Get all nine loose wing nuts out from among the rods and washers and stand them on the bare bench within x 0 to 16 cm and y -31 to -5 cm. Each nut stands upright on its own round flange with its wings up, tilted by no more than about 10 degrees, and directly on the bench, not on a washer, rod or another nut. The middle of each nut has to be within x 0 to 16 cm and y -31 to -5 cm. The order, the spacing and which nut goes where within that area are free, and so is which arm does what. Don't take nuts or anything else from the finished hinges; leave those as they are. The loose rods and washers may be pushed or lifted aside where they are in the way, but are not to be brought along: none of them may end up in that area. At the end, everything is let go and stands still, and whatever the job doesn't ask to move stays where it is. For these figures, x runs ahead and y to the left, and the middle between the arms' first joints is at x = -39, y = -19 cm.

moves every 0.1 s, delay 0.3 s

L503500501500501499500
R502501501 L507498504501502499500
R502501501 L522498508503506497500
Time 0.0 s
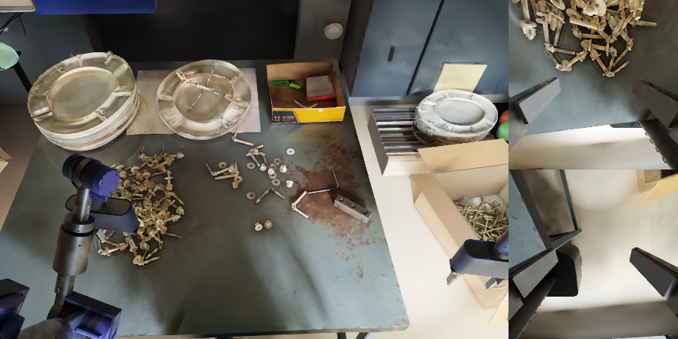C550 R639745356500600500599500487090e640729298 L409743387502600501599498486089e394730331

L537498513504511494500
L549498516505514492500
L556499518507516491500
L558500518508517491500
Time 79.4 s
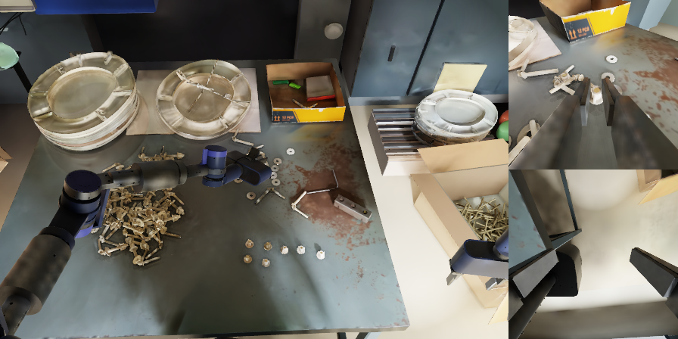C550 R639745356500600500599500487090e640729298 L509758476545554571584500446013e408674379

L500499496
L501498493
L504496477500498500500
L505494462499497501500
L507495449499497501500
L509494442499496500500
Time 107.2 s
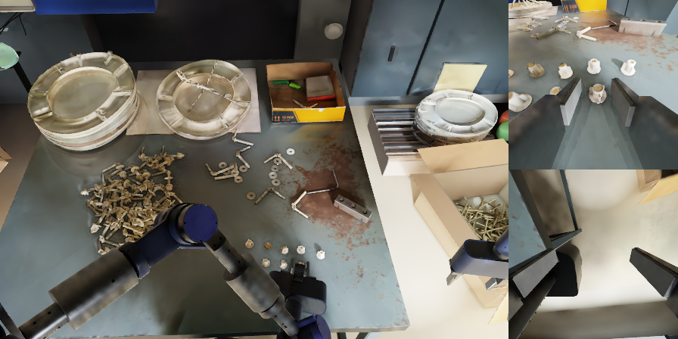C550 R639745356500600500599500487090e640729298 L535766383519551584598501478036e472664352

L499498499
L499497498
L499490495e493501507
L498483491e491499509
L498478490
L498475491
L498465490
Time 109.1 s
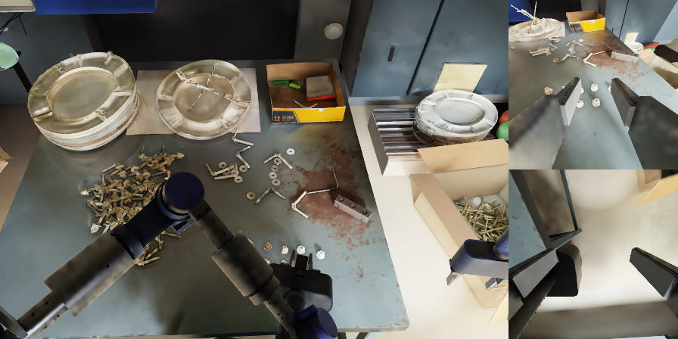C550 R639745356500600500599500487090e640729298 L533736373518551584598500479036e467651360

hold
hold
hold
hold
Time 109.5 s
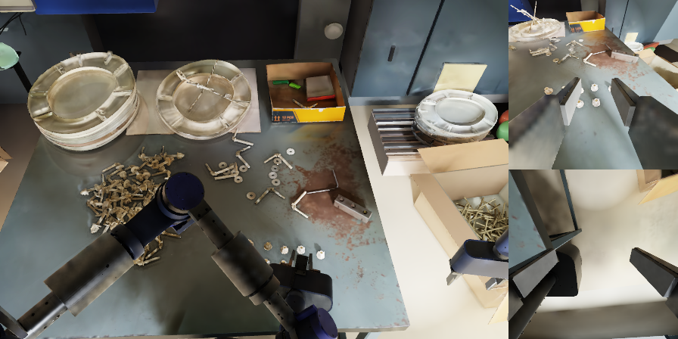C550 R639745356500600500599500487090e640729298 L533736373518551584598500478036e467651360

hold
hold
hold
hold
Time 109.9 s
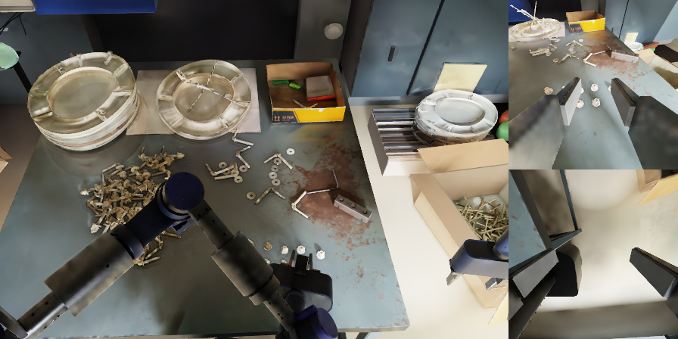C550 R639745356500600500599500487090e640729298 L533736373518551584598500478036e467651360

hold
hold
hold
hold
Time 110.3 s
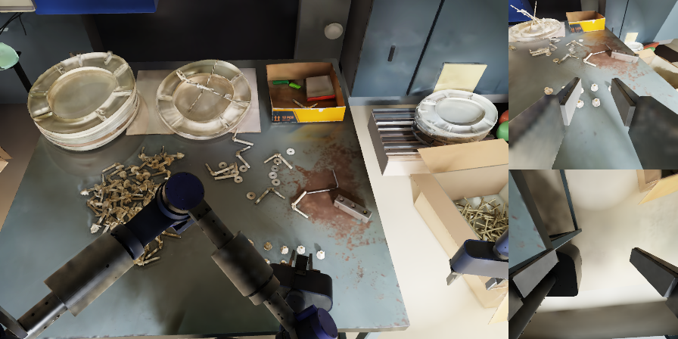C550 R639745356500600500599500487090e640729298 L533736373518551584598500478036e467651360

done
